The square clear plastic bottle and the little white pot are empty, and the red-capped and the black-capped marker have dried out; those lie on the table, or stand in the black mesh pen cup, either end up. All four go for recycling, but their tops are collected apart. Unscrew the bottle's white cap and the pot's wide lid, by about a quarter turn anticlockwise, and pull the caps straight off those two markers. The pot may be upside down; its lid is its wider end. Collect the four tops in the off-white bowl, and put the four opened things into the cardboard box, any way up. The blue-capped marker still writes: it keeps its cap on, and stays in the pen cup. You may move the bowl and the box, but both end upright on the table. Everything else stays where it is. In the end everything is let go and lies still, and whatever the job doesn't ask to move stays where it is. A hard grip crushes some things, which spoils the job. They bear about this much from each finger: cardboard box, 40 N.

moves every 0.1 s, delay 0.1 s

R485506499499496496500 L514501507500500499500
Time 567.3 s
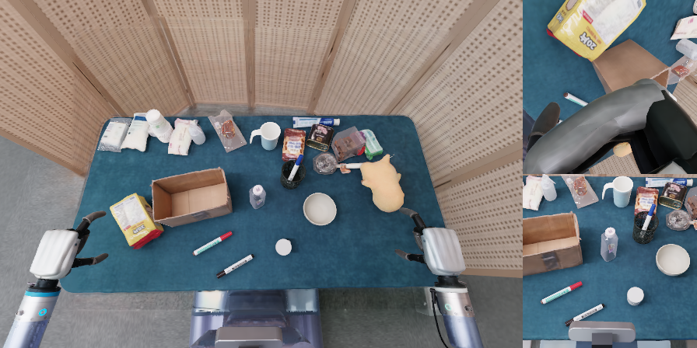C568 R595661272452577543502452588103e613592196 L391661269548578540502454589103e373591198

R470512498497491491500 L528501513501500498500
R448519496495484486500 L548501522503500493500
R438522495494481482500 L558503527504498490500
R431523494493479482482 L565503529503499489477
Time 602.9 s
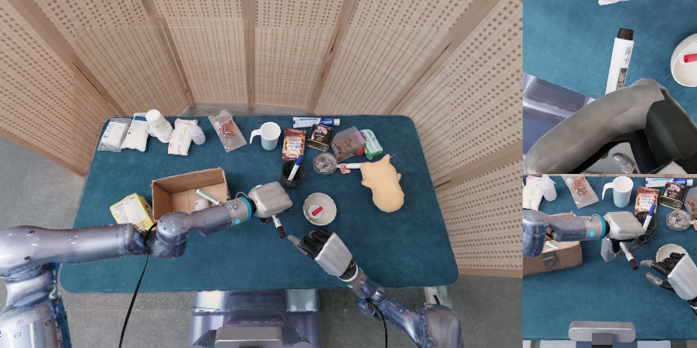C568 R520659265411540523464409519041e590639214 L509668284517592464586503550014e409593255

hold
hold
hold
hold
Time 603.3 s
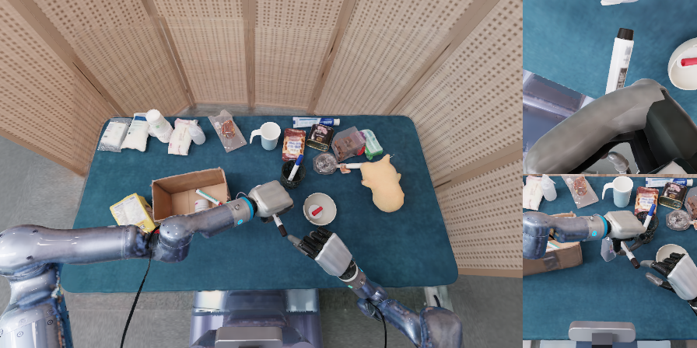C568 R520659265411540523464409519041e589640213 L509668284518592464585504553014e410593256

R493506507499498501500
R486513515498497502500
R482511517
R482508515
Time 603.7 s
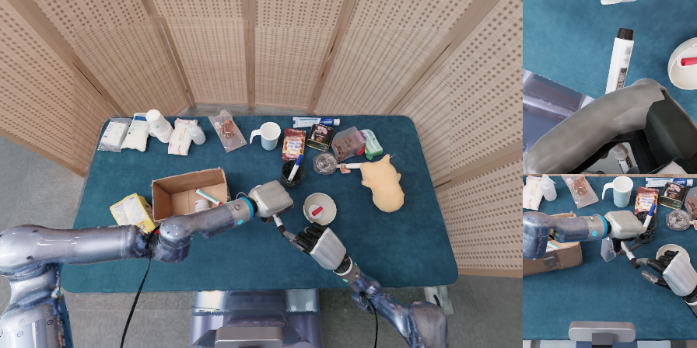C568 R517662269410539520464409520041e584643215 L509668284518592464585504553014e410593256

R490504509500500501460
R497500503500500501460
R501499501501500501482
R500499501501500501490
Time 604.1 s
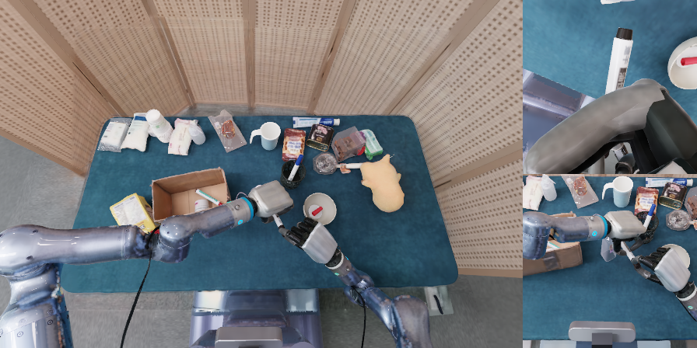C568 R514664272410538519465408520015e579646217 L509668284518592464585504553014e410593256

R500499501500500500490
R500499501500500500490
hold
hold
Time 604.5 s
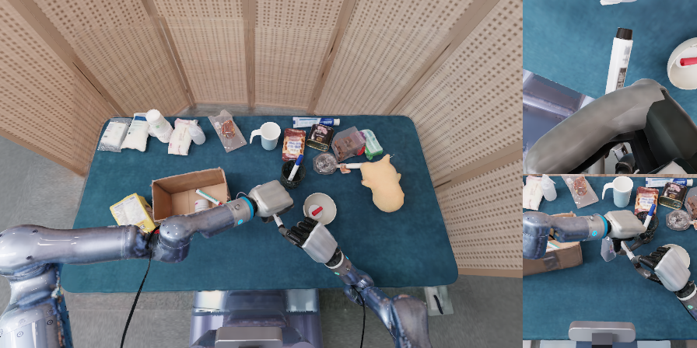C568 R514664272410538520465408520015e578646218 L509668284518592464585504553014e410593256

hold
hold
R502498495 L498503504
R504496491 L496504509
R505494486 L493506514
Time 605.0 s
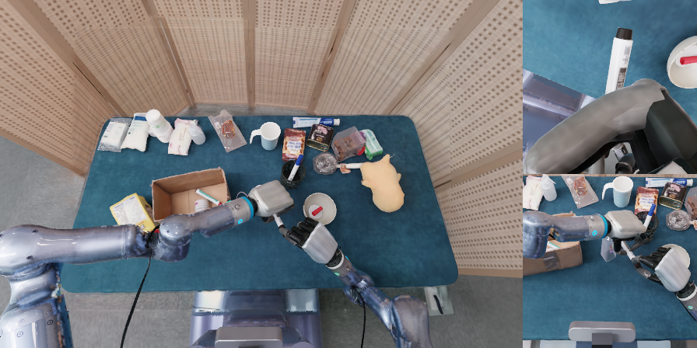C568 R514664271410539520465408520015e579646217 L510668284518591463585504552014e410593256

R505493484 L489509521
R509497484500499499490 L483505526501495502490
R514504488498501496490 L487496515499495499490
R528517498496504488490 L480488515498490499490
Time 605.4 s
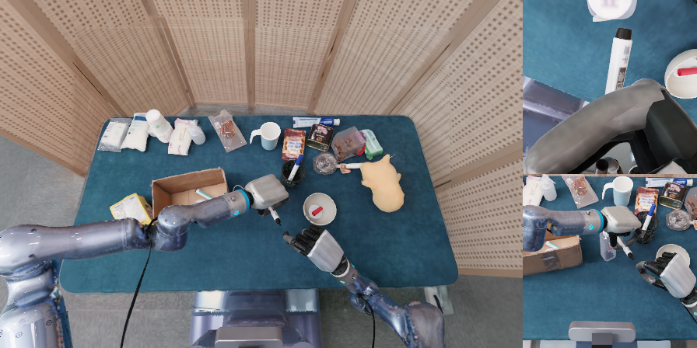C568 R517662266410539520465409520014e585643214 L506669290519591464584504554014e409592255

R538529507495506482490 L475483515498487499490
R544537518494508477490 L464472517497481499490
R543539525493508475490 L454466519495475499490e480462481
R537539535494507473490 L444471522495472500490e480461477
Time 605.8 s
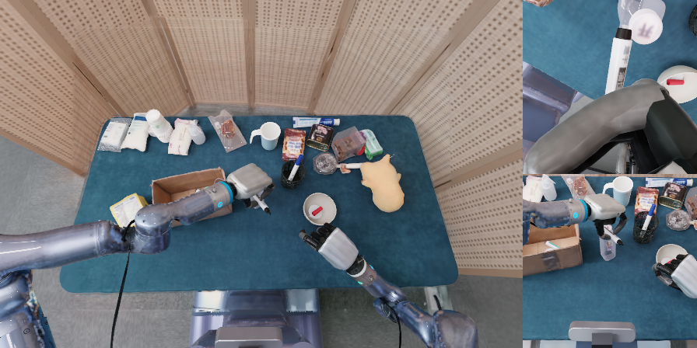C568 R531673271425562524445422529014e594635213 L495661295529588464570506571014e403586251

R529539541495505472490 L439479520495472501490
R524540542496502472490 L437502515495473502490
R524541542496501471490 L438519512496475503490
R522540536497501473490 L441534505495476504490
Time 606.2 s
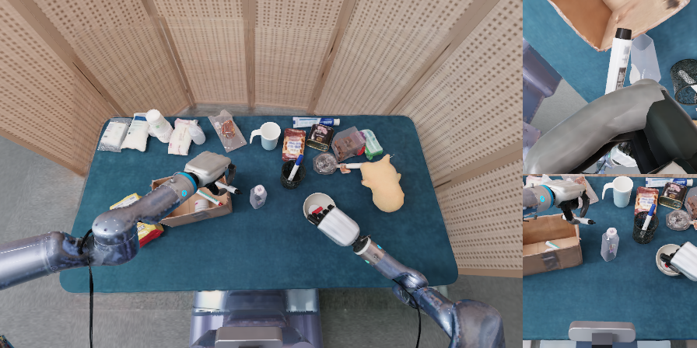C568 R543689287456587524422450537014e598627219 L471657302541586471538513592014e396577243

R520539530497500476490 L445539501495477504490
R513532517497500484490 L448544496495476505490
R506524508498500490490 L449547495495474506490
R501514501499500495490 L459548495495476506490e508531511
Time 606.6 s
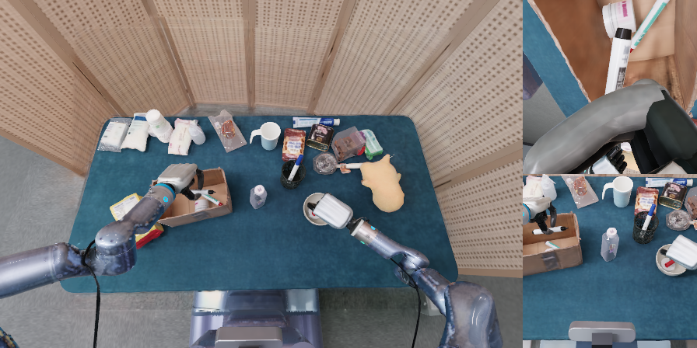C568 R550702298482596521412475539014e596624226 L449673302545587480504521598014e392587241

R500506500 L467547497495477505490e513532514
R500502499 L478544499496481505490
L486542499497483504490
L494533500498487502490
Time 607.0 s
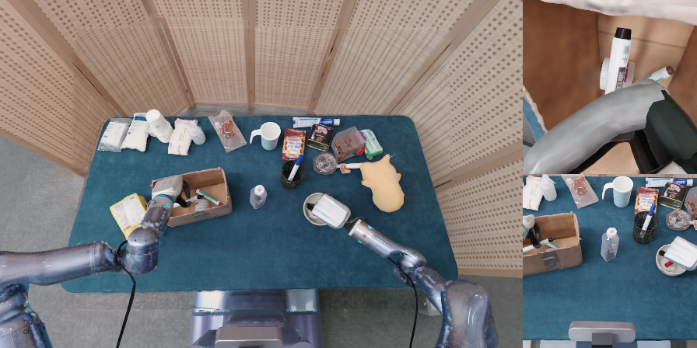C568 R550704298485597521411478540014e595625227 L437692301545588488473527592014e396600246

L497525500498490502490
L499512502499495501490
L500504501
L499500502
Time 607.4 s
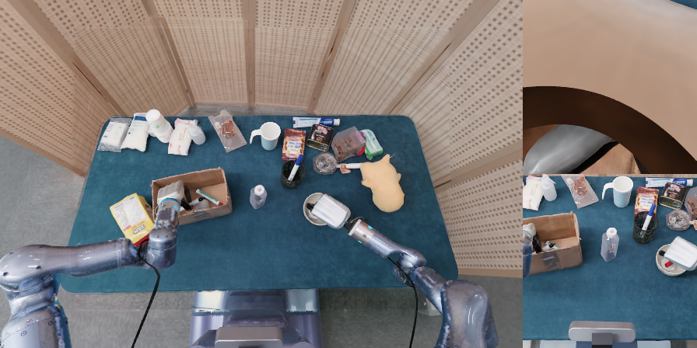C568 R550704298485597521411478540014e595625227 L436700300545589490462529588014e401608248

hold
hold
R500500500500500500517 L500499501501500500517
R500500500500500500517 L500499501501500500517
R500500500500500500513 L499500499500500500513
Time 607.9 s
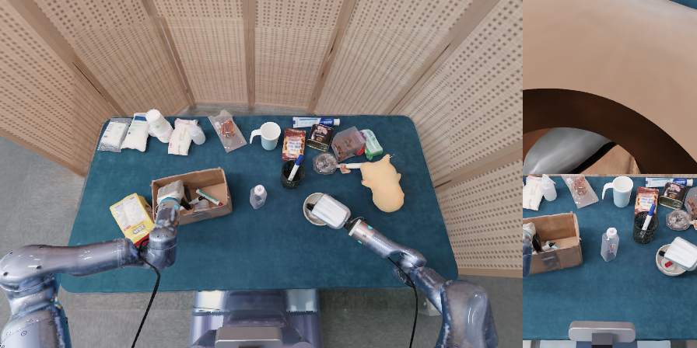C568 R550704298485597520411478540017e595625227 L436700301545589491462528588017e401608248

R500500500500500500505 L499501499500500500505
hold
hold
hold
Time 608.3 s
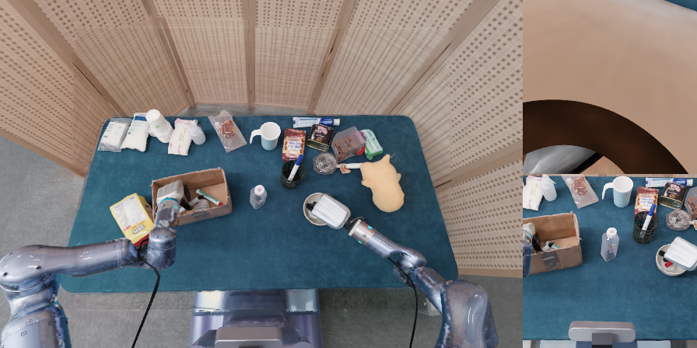C568 R550704298485597520411478540021e595624227 L436700301544589491462528588021e400608248

R496488501495500503500 L501488500502501499500
R492477502490501506500 L501476500505503497500
R481462510484502509500 L500468504508505496500
R471456513479503512500 L501468504509505496500
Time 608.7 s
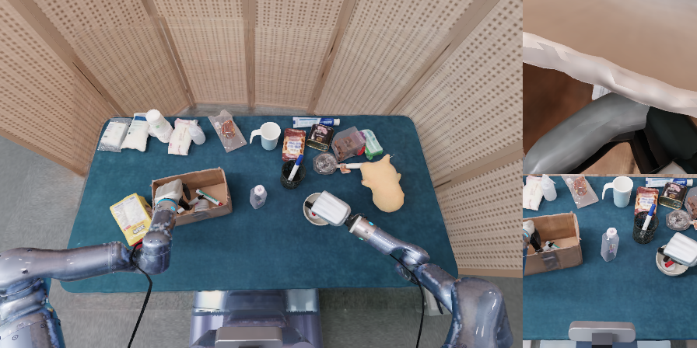C568 R546699298479597509413477543021e596618230 L437694301547588493465525590021e397605246

R463454519478503513519 L505466505512507495500
R461459521477503512518 L506464506514509495500
R458464521478502510525 L509461507518512493500
R457468520478501509519 L514458509521514491500
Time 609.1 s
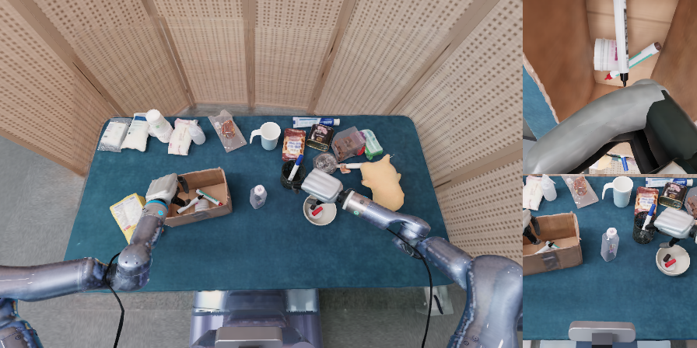C568 R533684303462590481419477554034e594603239 L438683302552585502475513596021e390600240

R454474516478501507512 L516463505521514491516
R451478512479501506505 L517468503521513492516
R452485506481500505500 L520477495518512492540
R458490504483500504500 L521482489517511492536e492524470
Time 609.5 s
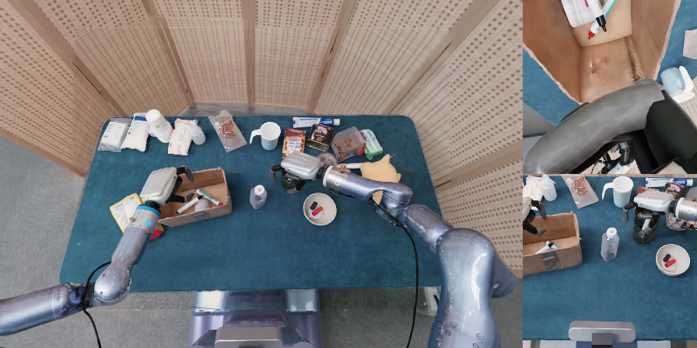C568 R513671310449571452424489564050e579596251 L447666305566573516495483598041e381605225

R469500498487500503500 L520491485513509492522
R478507496492499502500 L518498483510508493507
R490507497496500501500 L515500486506506495500
R496502498 L511500488504504497500
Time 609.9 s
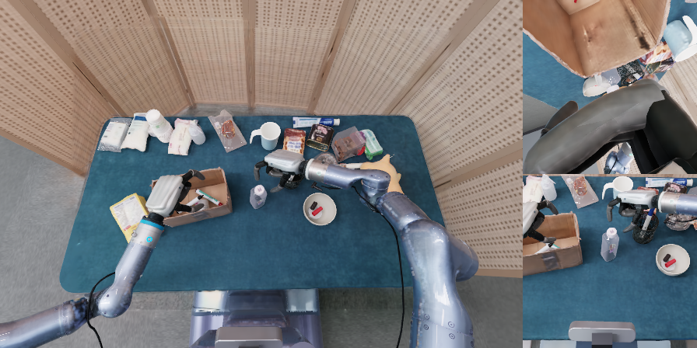C568 R501672310446560441424497565050e570597255 L455661299577561519504466594067e379614215

L506499494
R500498501
R500498501
R500498501
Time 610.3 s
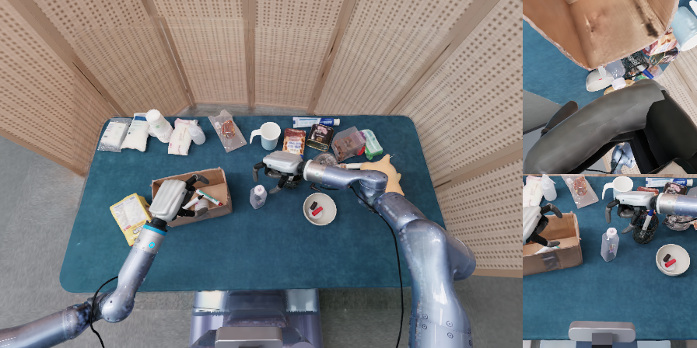C568 R501672309447560441424497565050e569598256 L458661297579559518506464593067e379617213

hold
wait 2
R497502500
R494505501500499500500
R492512499501498500500
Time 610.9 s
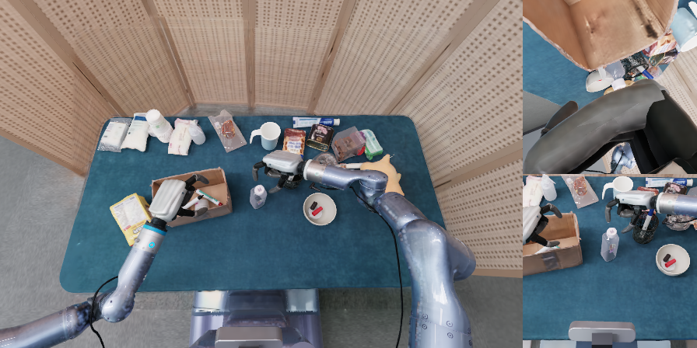C568 R500672310446560441425496565050e569598256 L457661297578559518506464593067e380617213

R492517495502496499500
R493516491501497499500
R496513491501498499500
R498507495500499499460
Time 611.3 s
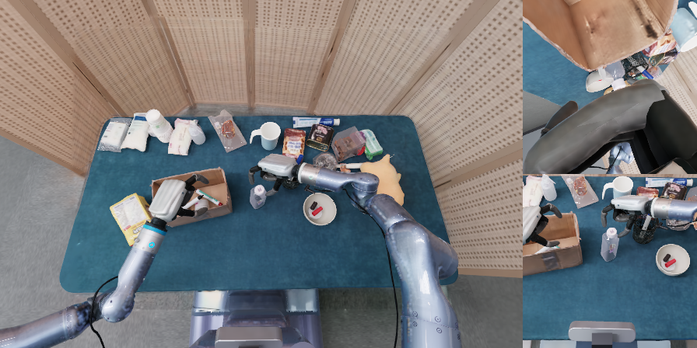C568 R498677308449562440422496562050e567603256 L457661297578559518506463593067e380617213

R499502498500500500460
R499501499500500500469
R500501500500500500474
R500501500500500500474
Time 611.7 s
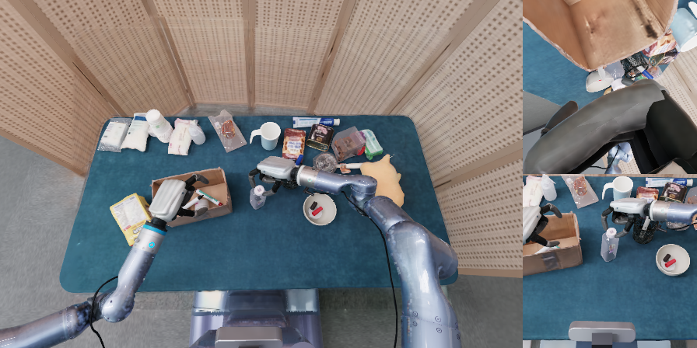C568 R497678307449562440422495562031e567603256 L457661297578559518506463593067e380617213

R500501500500500499474
hold
hold
hold
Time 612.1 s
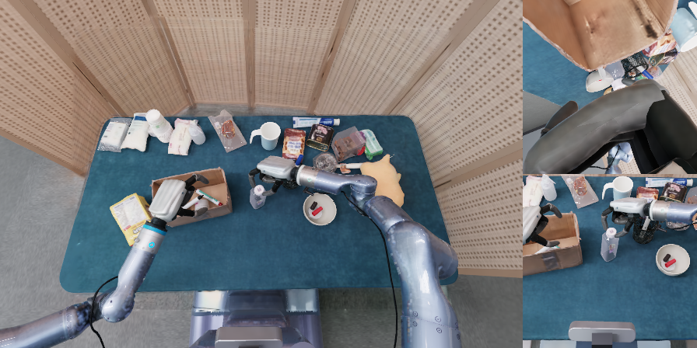C568 R497678307449562440422496562031e567603256 L457661297578559518506463593067e380617213

hold
R503495503501500500490
R505490506
R507484505504501507490 L504499500501501499500
R507482503508502513490 L508497500502501499500
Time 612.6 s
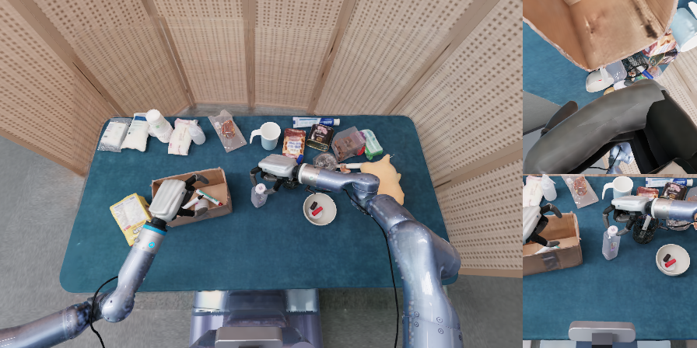C568 R499676308448562441422494562031e568603255 L458661297579559519506463593067e380617213

R510477495511505521490 L509497500505503497500
R511471488513505525490 L509497500507505495500
R513466481513505527490 L507501499510507496500
R513464476514505527490 L509499498512508495500
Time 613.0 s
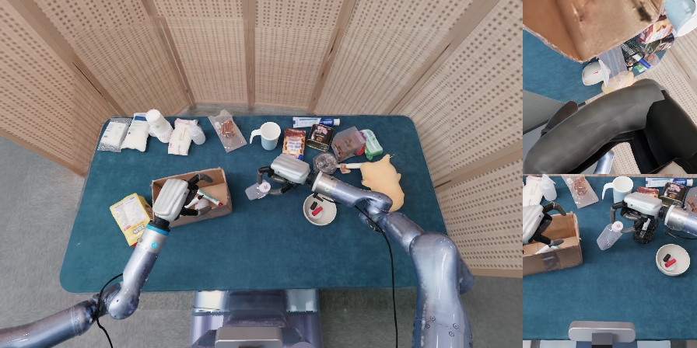C568 R503667306430555455430462561031e579611249 L461659297583552519508455589067e381621213

R510466467514505527490 L511498497515509494500
R508467463514506526490 L515495497517511493500
R506470457513508526490 L514496497517510494500
R506472454514509525490 L512496497516509494500
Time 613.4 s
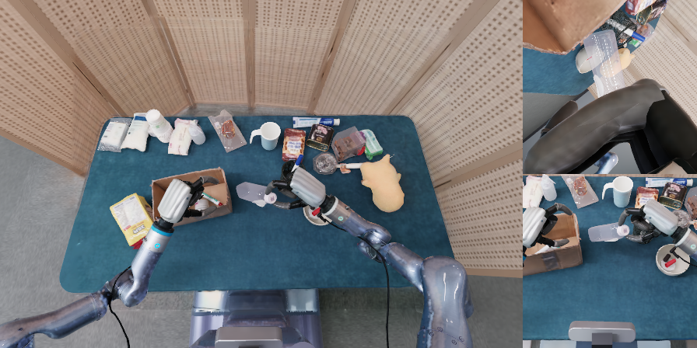C568 R506654292411535471454429554031e586624237 L466657296591539517513437576067e386628216

R505476456512509523490 L510496497513507494500
R504478460511508521490 L509496497511506496500
R503484470508506516490 L510495496508505497500
R503489479506504511490 L510496496505503498500
